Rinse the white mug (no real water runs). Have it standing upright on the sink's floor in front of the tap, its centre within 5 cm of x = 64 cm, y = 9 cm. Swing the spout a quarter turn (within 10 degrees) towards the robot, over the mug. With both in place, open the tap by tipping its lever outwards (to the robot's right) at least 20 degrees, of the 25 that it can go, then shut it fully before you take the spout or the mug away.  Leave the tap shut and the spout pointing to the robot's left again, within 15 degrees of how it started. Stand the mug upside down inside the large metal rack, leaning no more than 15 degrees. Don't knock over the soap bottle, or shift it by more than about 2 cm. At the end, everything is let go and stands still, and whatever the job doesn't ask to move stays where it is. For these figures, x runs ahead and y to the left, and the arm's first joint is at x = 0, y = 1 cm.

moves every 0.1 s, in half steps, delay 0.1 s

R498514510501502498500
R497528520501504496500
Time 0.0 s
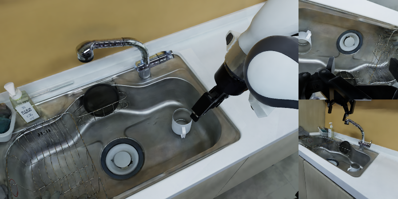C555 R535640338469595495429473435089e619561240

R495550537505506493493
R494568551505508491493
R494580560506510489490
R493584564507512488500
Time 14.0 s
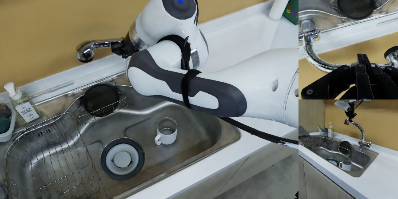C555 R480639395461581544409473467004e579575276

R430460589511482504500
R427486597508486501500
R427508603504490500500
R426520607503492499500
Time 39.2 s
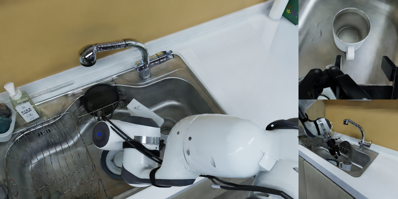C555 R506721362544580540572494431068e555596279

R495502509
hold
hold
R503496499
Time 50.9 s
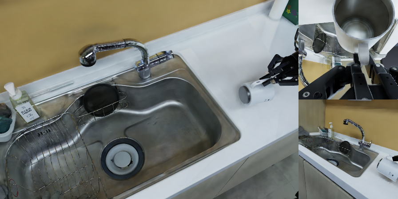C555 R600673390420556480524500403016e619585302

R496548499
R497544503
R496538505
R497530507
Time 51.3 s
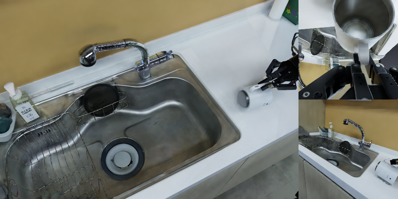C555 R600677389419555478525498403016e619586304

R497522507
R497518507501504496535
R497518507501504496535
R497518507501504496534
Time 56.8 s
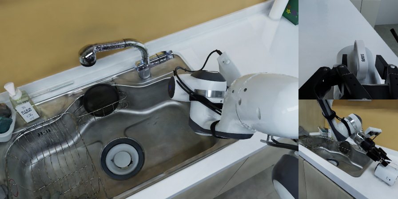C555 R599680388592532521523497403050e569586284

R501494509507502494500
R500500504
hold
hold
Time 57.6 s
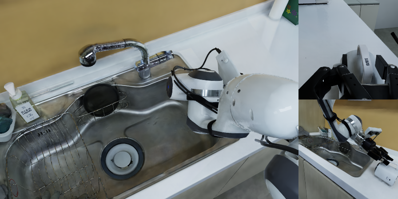C555 R599679390594528521522500402050e568588285

R501498498497500501460
R501498498497500501460
R501498498497500501464
R501498498497500501474
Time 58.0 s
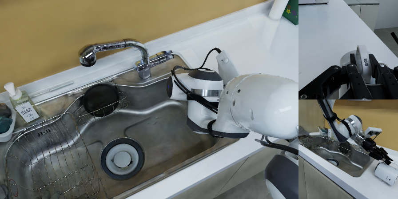C555 R599679390594528521522500402021e568588285

R501500498497500501484
R501500498497500501484
R501500498497500501484
hold
hold
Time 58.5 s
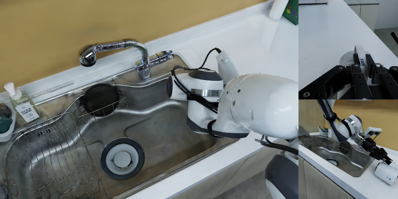C555 R599679390594528521522500402016e568588285

hold
hold
R494484493502504505490
R486470491503504510490
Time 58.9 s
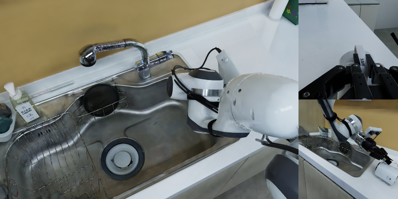C555 R599679390594528521522499402016e568587285

R473438481507510515490
R459412474509514521490
R439412464510516525490
R423424460509516527490
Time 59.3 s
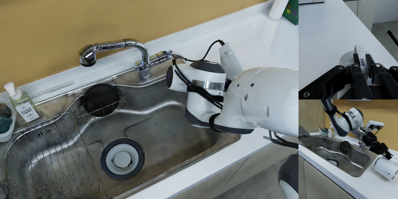C555 R596671389592534518517504402016e571583282

R412452456509514527490
R408476455510514525490
R406496456511516521490
R406508456514518520490
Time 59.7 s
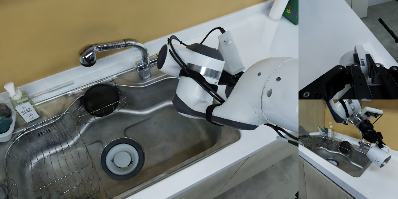C555 R584662382587547513510509401016e575578278

R405512458514518520490
R404512460516518521490
R404510460516520521490
R404508460516520521490
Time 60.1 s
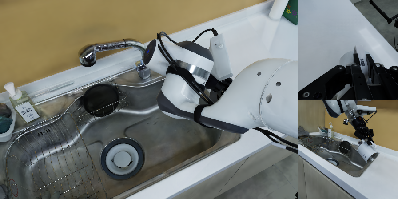C555 R571664376581557510502514401016e574578276

R404508460516520521490
R404508460516520521490
R405508458514520520490
R405508458514520520490
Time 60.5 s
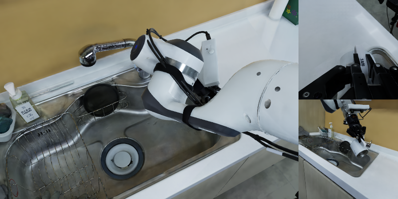C555 R557665370574567507492519402016e573578275

R405510458514520520490
R403510457514520520490
R403510457514520520490
R403512457516522521490
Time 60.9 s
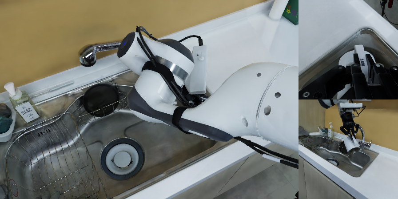C555 R544665364566575505482522404016e572578273

R402512459515522523490
R402514461515520523490
R401516463515520523490
R399518466517520523490
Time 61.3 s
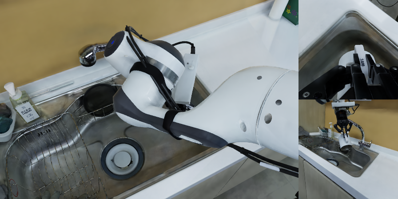C555 R531666357558581503472524407016e571578271

R398520466516520525490
R398520466516520525490
R398520464514520525490
R398518464514520525490
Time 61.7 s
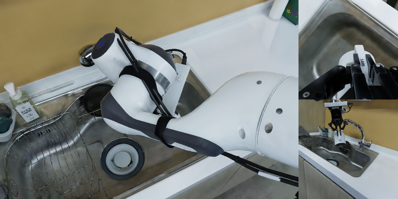C555 R518667351548588504462525411016e570577270

R398518464514520525490
R398520464514520525490
R396520463514520525490
R396520463514520525490
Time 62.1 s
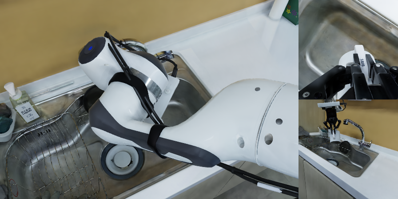C555 R504668345538593505452524416016e570577268

R396520463514520525490
R398520464514520526490
R399522462514520526490
R399522462514522526490
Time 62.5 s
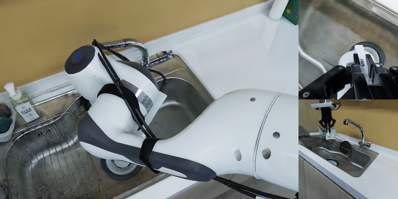C555 R490668340526596509444522421016e569577266

R402524461512522524490
R402528459512522524490
R402532459512520524490
R402534461512520526490
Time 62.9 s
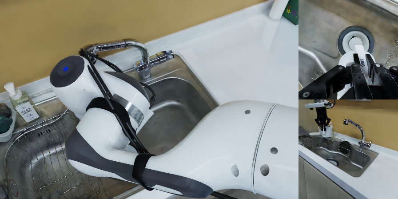C555 R476668334515598512435519426016e567577264

R402536461510520525490
R402536461510522525490
R401536463510522525490
R399536462510522525490
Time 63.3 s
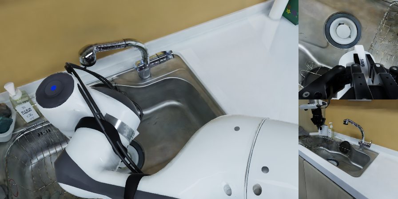C555 R463668328503599517428514432016e565578261

R397536461510520523490
R396538463512520524490
R396544465512520524490
R396550469512520524490
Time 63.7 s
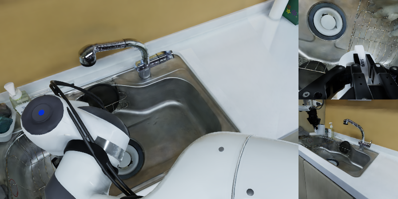C555 R450670321493598521421507439016e562580259

R405566475512518519490
R413580482513516518490
R427596490512512513490
R438608496511510511490
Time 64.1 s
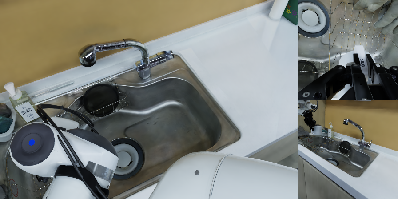C555 R439676315484596524417500445016e558584257

R452614501511508506490
R463616507509508504490
R471586508509506504490
R475580510507504503490
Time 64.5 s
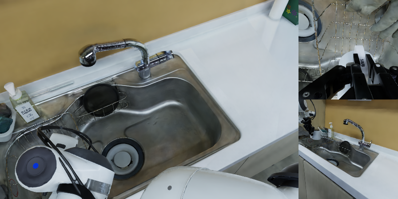C555 R435690314482595526415499447016e552590257

R476572508507504503490
R478570507507504503490
R480558507507504503490
R481556506506504500490
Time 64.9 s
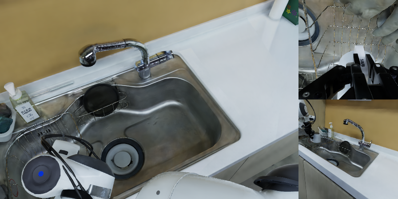C555 R434698314482595526415499447016e549593257

R481552506506504500490
R481550506506502502490
R481548506506502502490
R483548504506502502490
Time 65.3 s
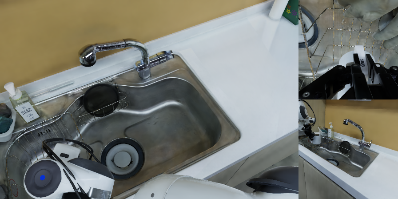C555 R433703314482595526415499447016e547596257

R483546504506504502490
R483546504506504502490
R483546504506504502490
R483540504506502502490
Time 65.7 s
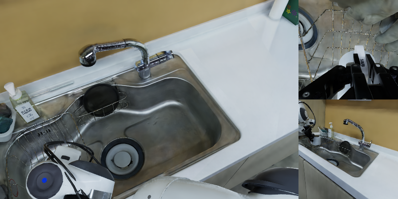C555 R433706314483595527415499447016e546597257

R483534504506502502490
R483528504506502502490
R485524505506504502490
R485524505506504502490
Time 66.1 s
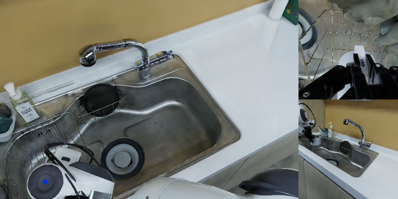C555 R433707314483595527415499447016e545599257

R488524504506504502490
R488524504506502502490
R490518503
R495508502
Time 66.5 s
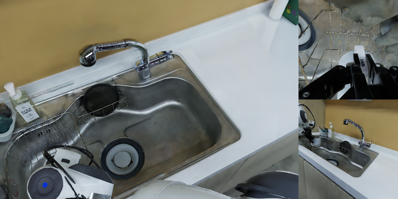C555 R431710314482594528415499448016e544600257

hold
R501494503
R501492503
R504496500
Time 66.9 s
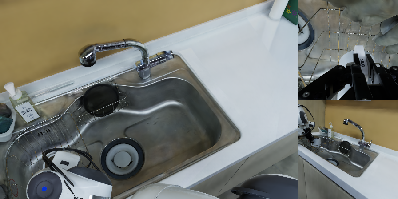C555 R430711314482594530415500448016e543602256

R505498498
R505500498
R505500498
R505500498
R505500498
R505500498
R505500498
R505500498
R505500498
R505500498
R505498498
R505498498
R503498497
R503498497
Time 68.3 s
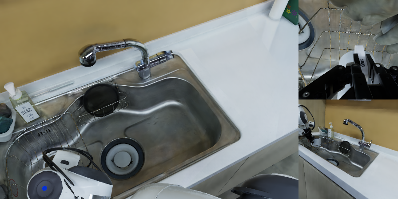C555 R431711315482594530414500448016e543602256

hold
hold
hold
hold
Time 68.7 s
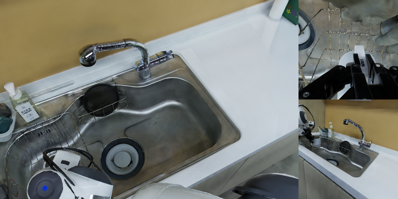C555 R431710314482594529414500448016e544601256

hold
R499516502
R499532502
R497556501
R495576502
R488578504
R483574506
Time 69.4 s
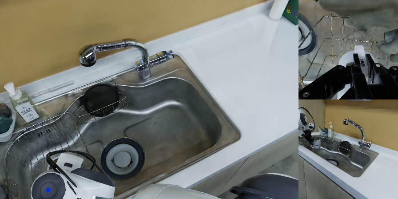C555 R433716313484595528415501448016e543603257

R480558507
R478544509502502507490
R475528510502502507490
R473518509502502507490
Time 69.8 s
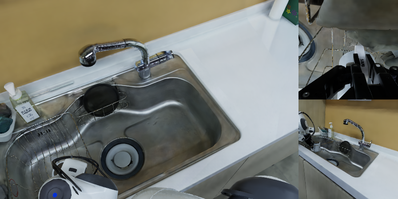C555 R434724313484595528415502447016e541606257

R475516510502502507523
R476516508502502505523
R476516508502502505523
R480518507500502504513
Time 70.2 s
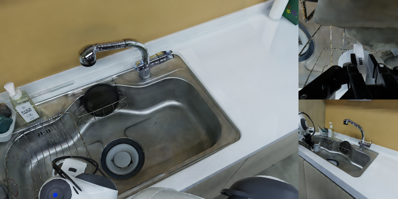C555 R433724313483594529415501447030e541607257

R487516506
R492512503
R497504501
hold
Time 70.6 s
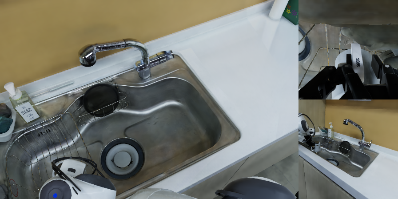C555 R431727315482594529415500448038e539610258

R501494498
R501494498
R503496497
R503496497
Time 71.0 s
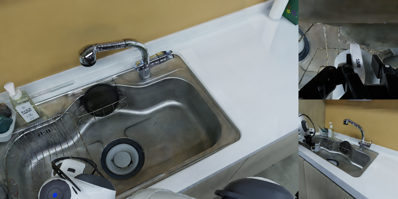C555 R430726315481594529414499448038e539610258

R507482494
R508466490
R513438483
R520412475
R532384467501500496507
R545368461500500494507
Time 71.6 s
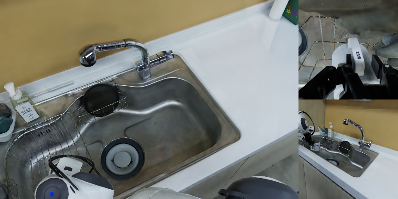C555 R428719313479593529415497448039e541607257

R553362460501500492511
R560364461499500491506
R562386466500500489508
R560408471502500490500
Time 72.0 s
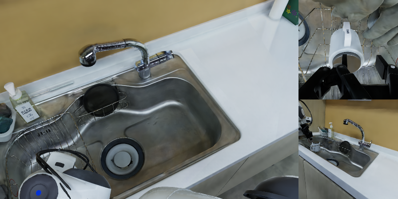C555 R429699309478593529415496448051e547595254

R555438480502500490500
R549462484502500490500
R544484491502500490500
R538496495503500493500
